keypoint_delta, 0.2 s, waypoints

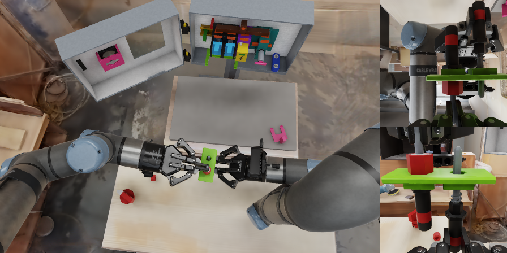R 35 823 180, -96 24 14, 14 -1 99, 16. L 14 709 148, 97 19 -17, 17 -1 99, 7. Camera 1769, -3 94 35, 100 3 0

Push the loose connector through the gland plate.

R500500500503499518499500486 L500513498498501496501501510
